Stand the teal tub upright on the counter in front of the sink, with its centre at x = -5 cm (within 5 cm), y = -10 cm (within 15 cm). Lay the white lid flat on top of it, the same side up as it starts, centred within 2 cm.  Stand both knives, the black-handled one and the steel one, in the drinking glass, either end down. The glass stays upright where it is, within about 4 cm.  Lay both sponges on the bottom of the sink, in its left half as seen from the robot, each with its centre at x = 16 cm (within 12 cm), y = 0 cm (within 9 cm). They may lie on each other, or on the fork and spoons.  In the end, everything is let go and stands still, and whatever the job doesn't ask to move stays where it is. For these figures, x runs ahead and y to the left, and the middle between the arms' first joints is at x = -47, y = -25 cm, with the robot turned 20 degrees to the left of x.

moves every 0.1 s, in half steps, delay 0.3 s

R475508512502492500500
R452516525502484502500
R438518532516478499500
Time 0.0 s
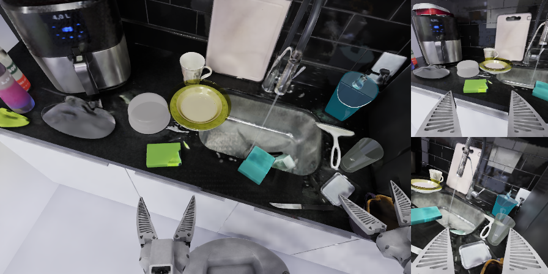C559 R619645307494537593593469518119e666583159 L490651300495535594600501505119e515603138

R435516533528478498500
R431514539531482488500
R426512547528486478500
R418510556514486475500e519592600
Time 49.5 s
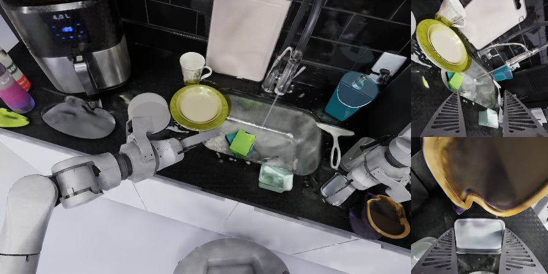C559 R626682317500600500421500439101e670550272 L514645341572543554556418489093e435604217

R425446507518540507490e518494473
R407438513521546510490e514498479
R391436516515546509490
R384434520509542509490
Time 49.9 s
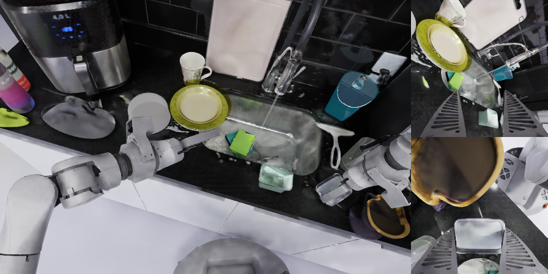C559 R617674314499600504411501455101e670546270 L514645341572543554556418489093e435604217

R386444518504538504490
R391454514498536502490
R405472513492532501490e431498563
R417484512490528501490e436512558
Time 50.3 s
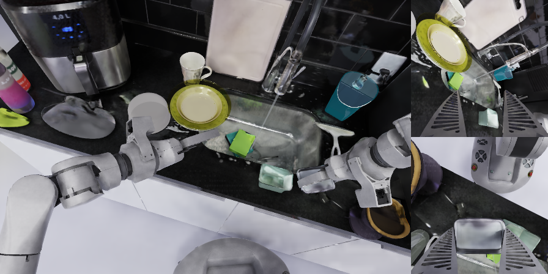C559 R595661318496599514401498487101e667542272 L514645341572543554556418489093e435604217

R431506507484528499490
R441518508482530499490
R464536503484524497490
R482548499488518495490
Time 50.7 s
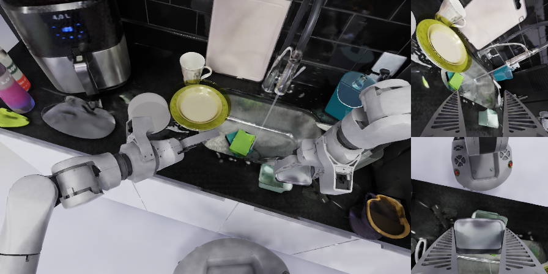C559 R576655320497600509401496510101e653540284 L514645341572543554556418489093e435604217

R490546495494510498490
R494540496
R496530496
R498522496
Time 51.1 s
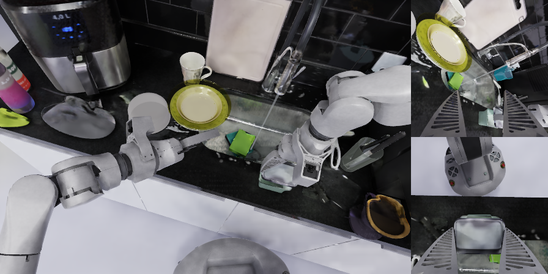C559 R570663322501600501404500527101e643545291 L514645341572543554556418489093e435604217

R496510498500500502518e494498502
R498502498500500502518e496492500
R496494500500498500513
R494496496
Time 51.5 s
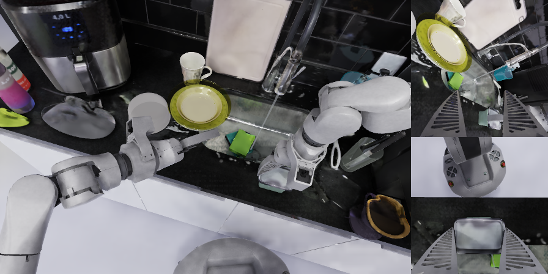C559 R570668321501600500404500527103e642547293 L514645341572543554556418489093e435604217

R496498496
R496496496
R496498496
R496498498
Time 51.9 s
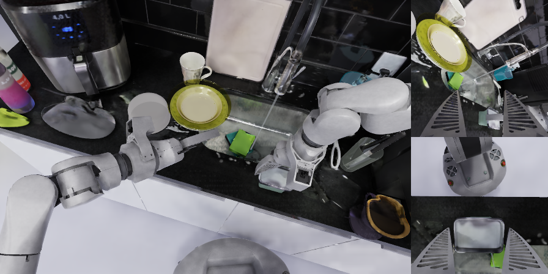C559 R570669321501600501404500527117e641546293 L514645341572543554556418489093e435604217

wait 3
R500478500
R500456500
R495450490
R492454475
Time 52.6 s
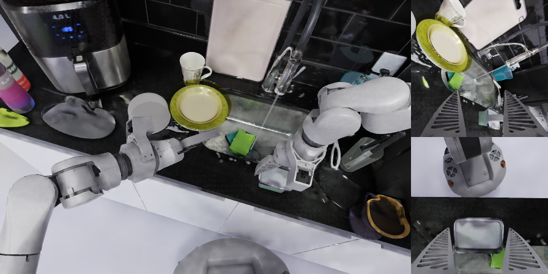C559 R570668321501600500404501527117e641546292 L514645341572543554556418489093e435604217

R490462467
R489468463
R494482477
R500492496
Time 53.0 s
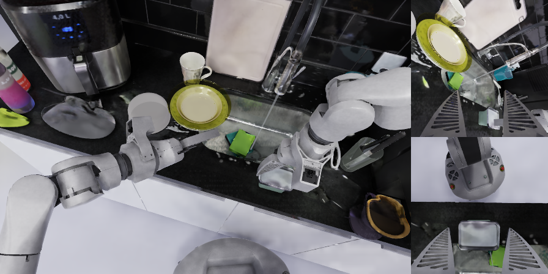C559 R568659317500600499404501526117e642542290 L514645341572543554556418489093e435604217

R502498504
R502498504
hold
hold
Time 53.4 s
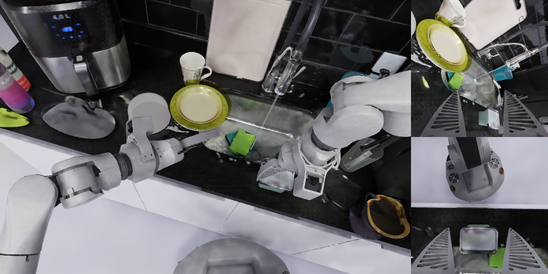C559 R567656312500600500404500526117e643539289 L514645341572543554556418489093e435604217

hold
hold
hold
hold
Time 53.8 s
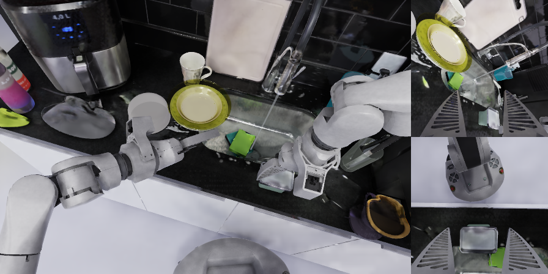C559 R567656313500600500404500526117e643539289 L514645341572543554556418489093e435604217

hold
hold
hold
hold
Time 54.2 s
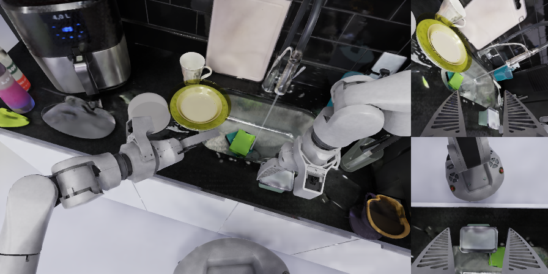C559 R567656313500600500404500527117e643539289 L514645341572543554556418489093e435604217

hold
hold
hold
hold
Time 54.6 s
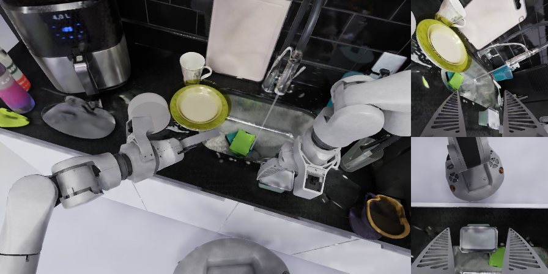C559 R567656313500600500404500527117e643539289 L514645341572543554556418489093e435604217

done
